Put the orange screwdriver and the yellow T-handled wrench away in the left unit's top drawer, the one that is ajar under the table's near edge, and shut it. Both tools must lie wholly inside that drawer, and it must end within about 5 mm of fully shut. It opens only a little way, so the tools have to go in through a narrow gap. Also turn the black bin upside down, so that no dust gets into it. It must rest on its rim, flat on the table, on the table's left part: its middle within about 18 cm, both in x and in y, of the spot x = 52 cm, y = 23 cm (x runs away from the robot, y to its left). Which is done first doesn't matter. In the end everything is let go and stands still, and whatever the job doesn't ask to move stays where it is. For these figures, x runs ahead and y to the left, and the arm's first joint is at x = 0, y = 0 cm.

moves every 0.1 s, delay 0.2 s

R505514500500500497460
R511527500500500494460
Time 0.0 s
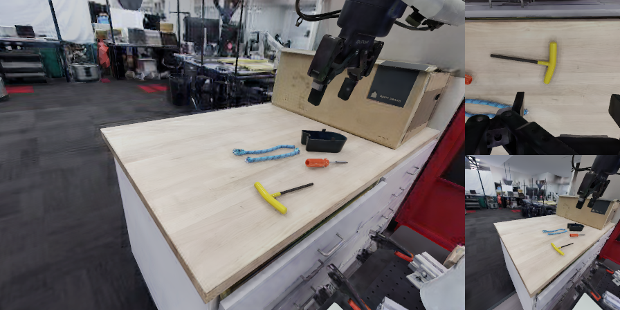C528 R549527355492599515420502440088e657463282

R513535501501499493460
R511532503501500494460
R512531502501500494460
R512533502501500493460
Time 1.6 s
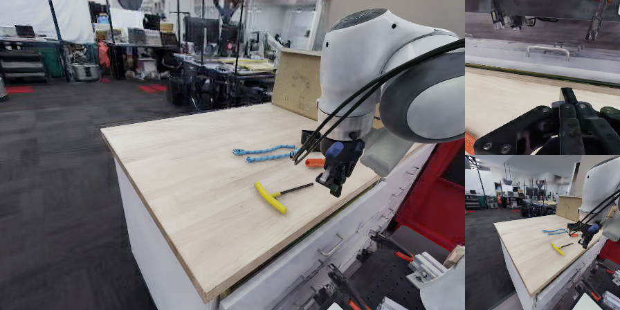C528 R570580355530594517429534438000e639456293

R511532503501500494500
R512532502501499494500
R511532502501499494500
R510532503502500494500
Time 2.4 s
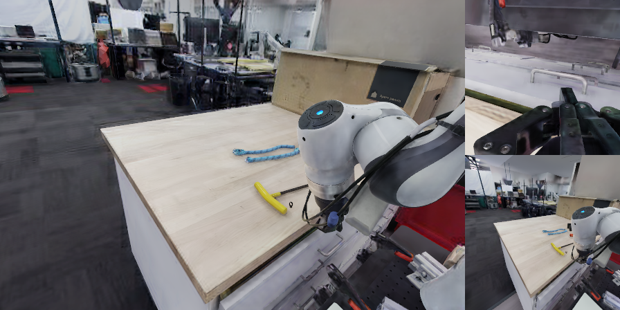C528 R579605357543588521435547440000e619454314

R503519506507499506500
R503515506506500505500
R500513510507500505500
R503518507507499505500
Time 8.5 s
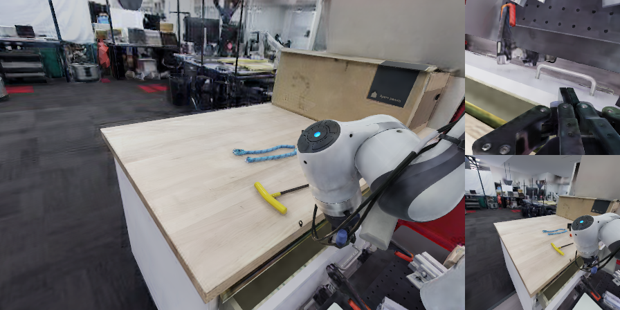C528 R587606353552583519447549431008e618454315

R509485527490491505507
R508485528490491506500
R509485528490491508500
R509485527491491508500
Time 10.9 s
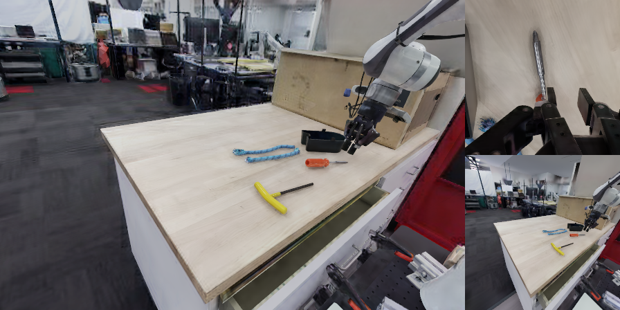C528 R609582429471595488521494402029e632455336

R502498509501498503500
R502497510501496504500
R503497512501496504500
R502498510501497503500
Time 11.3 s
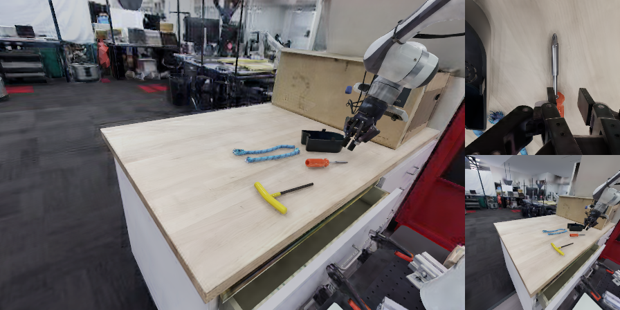C528 R610581434466593487528497404029e630456340

R500498508501498503500
R501498507501498503500
R503498508501497503500
R502499508501498503500
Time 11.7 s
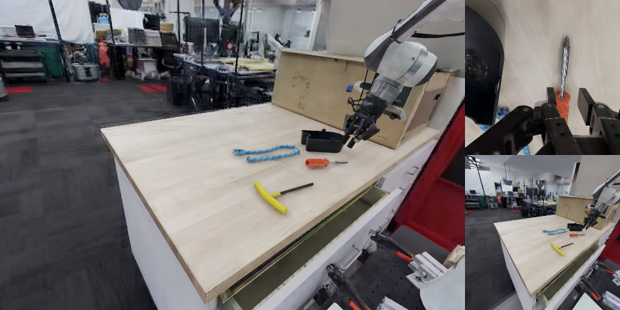C528 R611580437463592487531499405029e630457343

R500499505
R500499502
hold
hold
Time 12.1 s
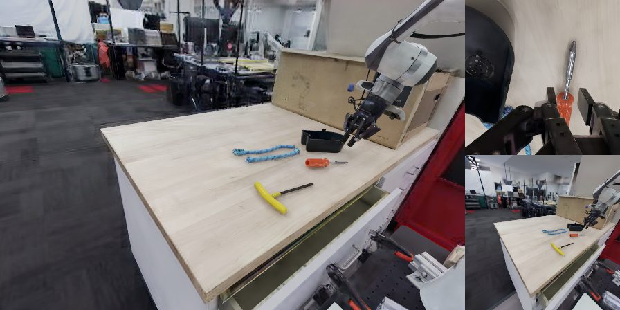C528 R611580439462591487533500406029e630458345

hold
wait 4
R499511493500499500500
R497522486
R496530486500499500500
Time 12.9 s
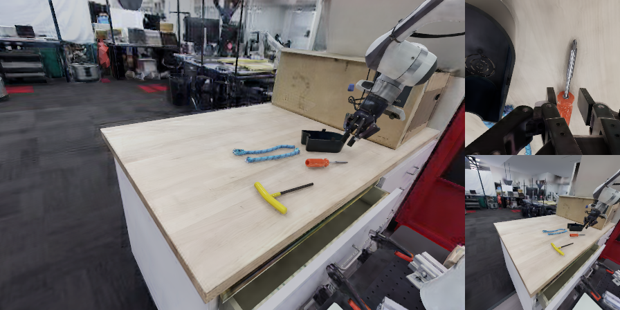C528 R611580438461591486534500406029e629458346

R495528491
R494522497
R494520499
R495515500
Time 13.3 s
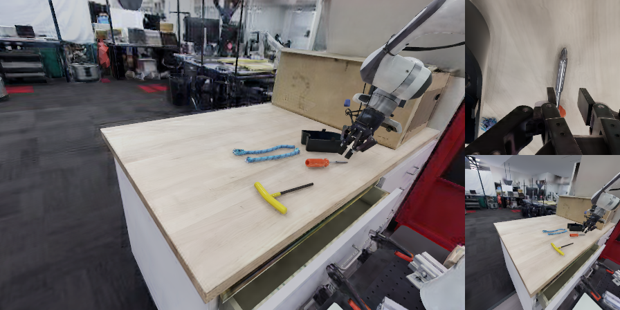C528 R609591433461591485535500406029e628459347

R497513500
R498506500501500499470
R499502501501500499470
R500500501500500500474
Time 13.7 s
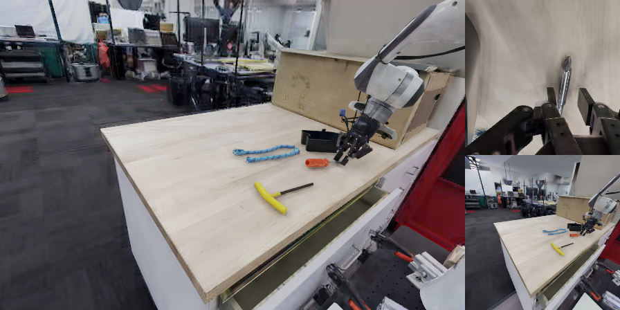C528 R608596433461591486535500406027e627460350

R501500500500500500484
R501500500500500500490
R500500501500500500490
R500488500500500500490
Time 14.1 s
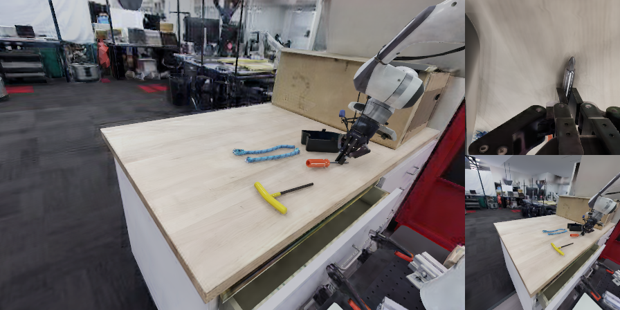C528 R608597433462591486535500406009e627460350

R500476500
R500468499
R501469498
R501485499
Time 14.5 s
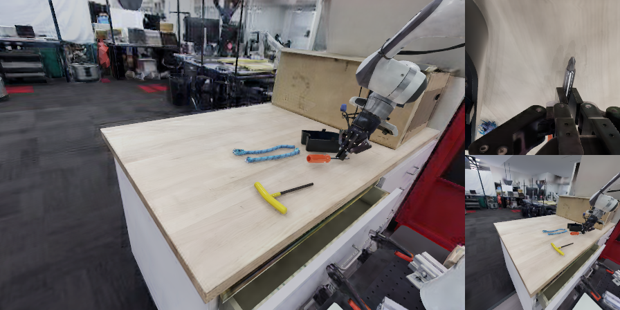C528 R607588433461591487535501406009e628459347

R501496499
R501503499
hold
hold
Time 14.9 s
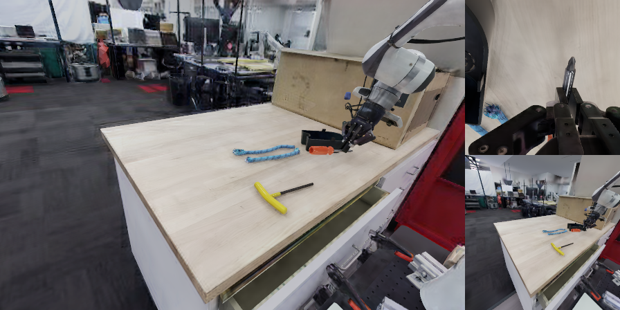C528 R607584433461591486535500406009e630457343

hold
R493498488499498497490
R485495476498496494490
R480493469498496492490
R483493471499497492490
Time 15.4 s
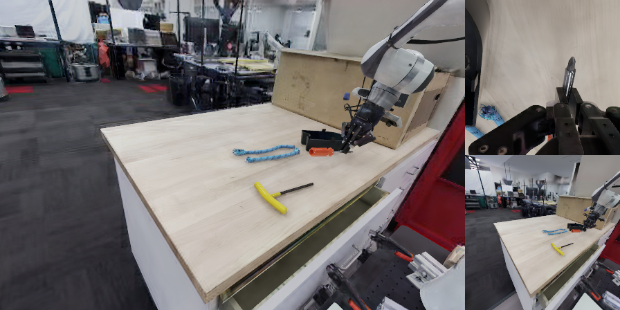C528 R605584428466592483538497407009e630456340

R486496472499496492490
R484495472499496492490
R482494472500496492490
R483494471500496492490
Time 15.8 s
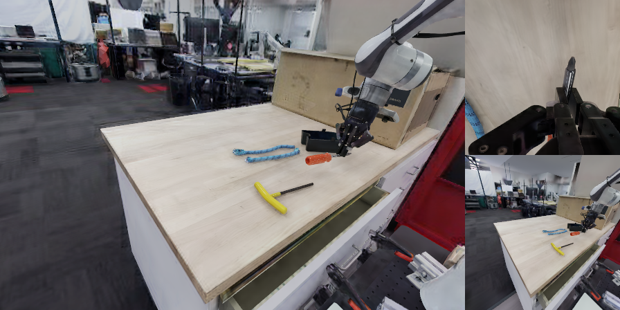C528 R598582418476595480542492410009e631454332

R484495471501495492490
R484495472501495492490
R484494472501496492490
R484494471502495492490
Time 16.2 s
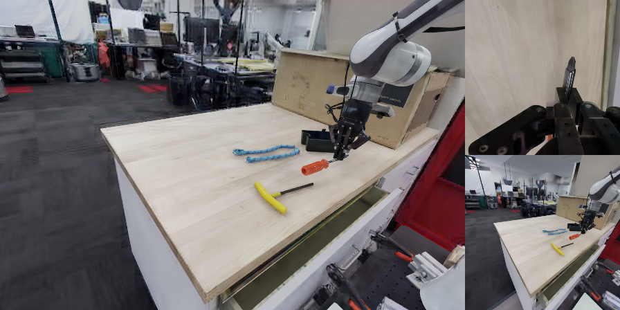C528 R591579406488597480548488413009e633453323

R484494472503495492490
R484495471504495492490
R484495472504495493490
R484494472504495493490
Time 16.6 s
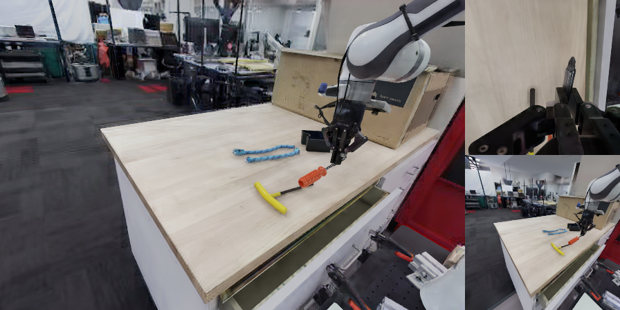C528 R583577392502599484553485417009e635452314

R484494473505495493490
R484494473506495493490
R483495472507495494490
R484494472507496495490
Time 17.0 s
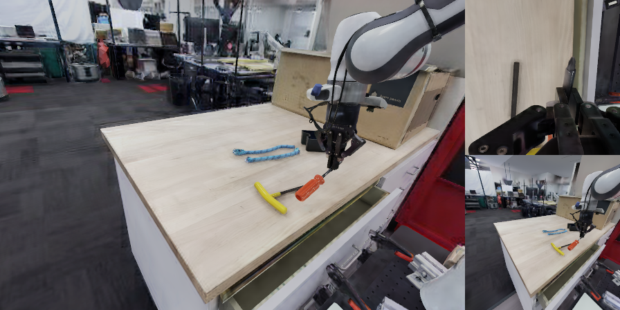C528 R575574381513599492559486420009e638453307

R484494473507496496490
R485494473508495496490
R484497473508495496490
R484499473508496496490
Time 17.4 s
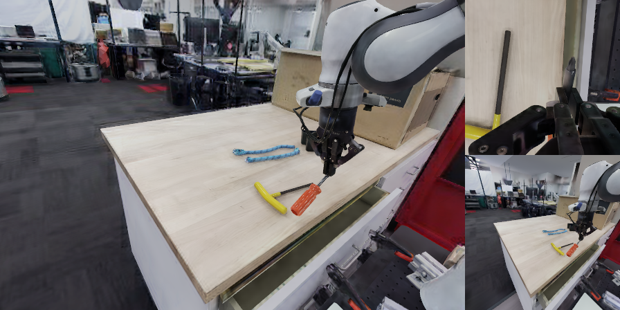C528 R568572369519598503564490424009e640454301

R484503474508496497490
R483505475508496498490
R483507473508496499490
R483508474508496499490
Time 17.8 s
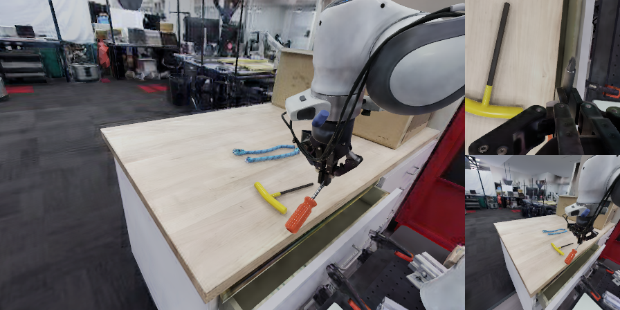C528 R561572357522596516569496428009e641455297

R483509475508496499490
R482510475508496500490
R485513480507497501490
R488517484506498501490
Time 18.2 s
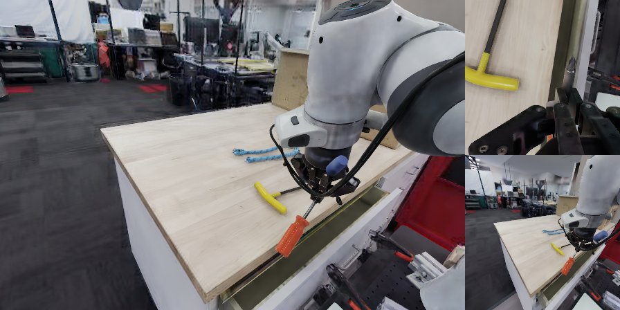C528 R555575347521594527573503432009e640455296

R493524492506499502490
R494527496506500503490
R498531501505500503490
R498532501505500503490
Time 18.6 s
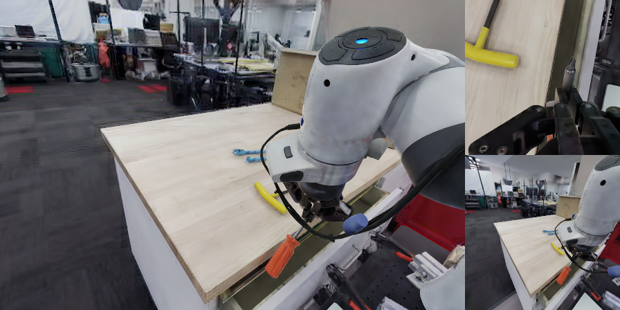C528 R550583341518592536575511434009e634454297

R499531502504500503490
R499529501503500502490
R499525501
R498522501
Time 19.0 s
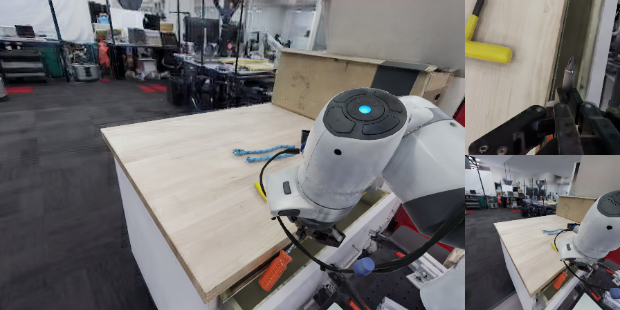C528 R550595341514590541574518435009e625454303

R498514501
R499511500
R500510499
R501511499
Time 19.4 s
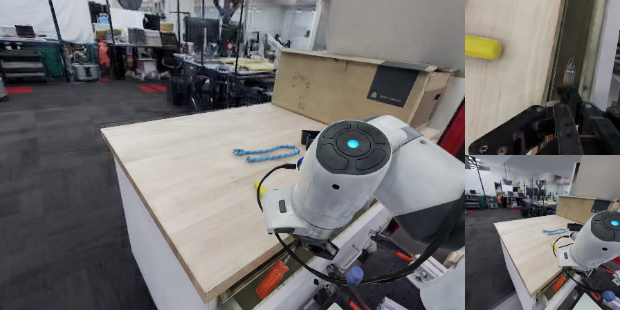C528 R550603341514590542574518435009e616454312

R500509501
R499506500
R500507499
R500508499
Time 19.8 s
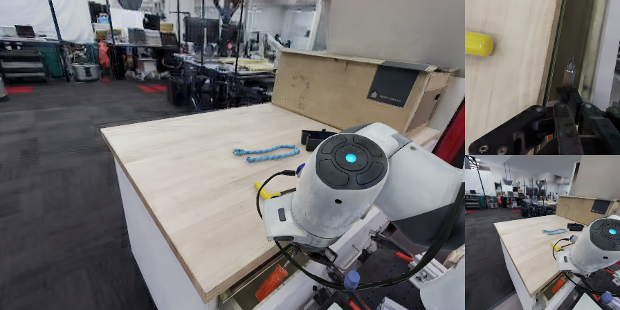C528 R550607341514590542574519435009e612455318

R500508500
R499504501
hold
hold
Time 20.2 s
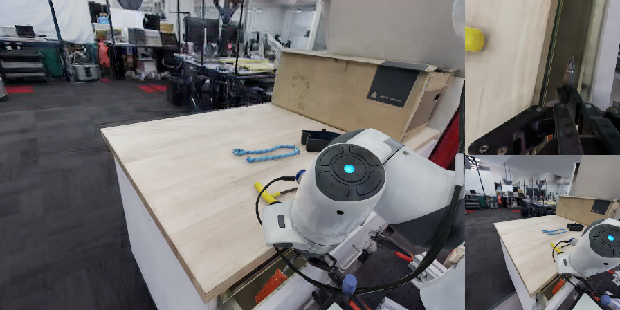C528 R550610340514590542574518435009e610456321

hold
hold
R500500500500500501514
R500500500500500501508
R501500500500500500508
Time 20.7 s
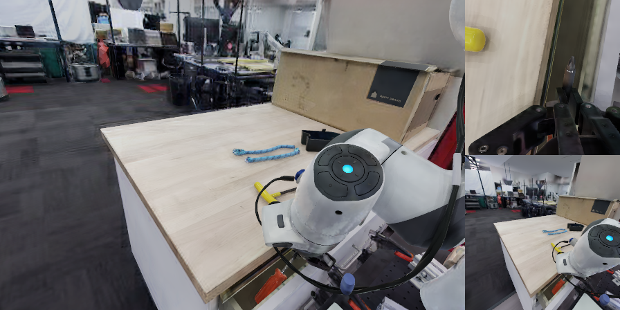C528 R550610340514590542574519435009e610456321

hold
R495481493
R492463485499499500500
R490459495495494501524
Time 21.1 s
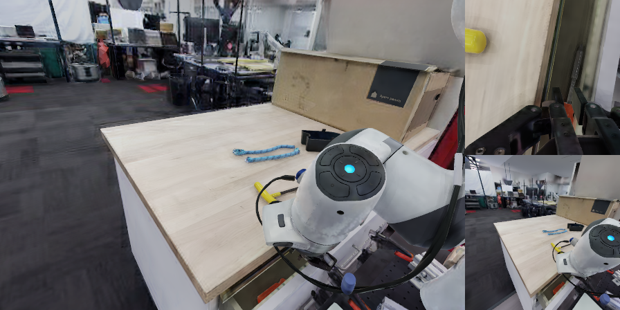C528 R550609340514590542574519435017e612455319

R496474508491490500524
R495491521485490500521
R491491523484489500511
R491487519486488500500
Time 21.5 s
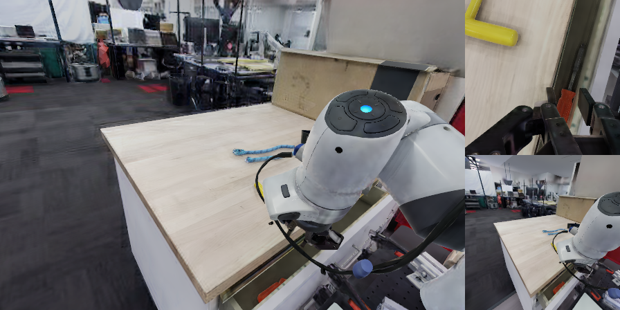C528 R546596341509593535580514442035e625454303

R492486518486488500500
R492486520486488500500
R491487520485489501500
R491490519486488501500
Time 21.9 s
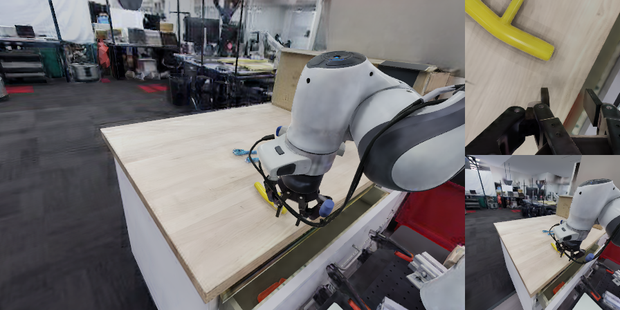C528 R543591350505598517589503455041e625453308

R491492519486488500500
R491494520486488500500
R490495520485488500500
R490497521485488501500
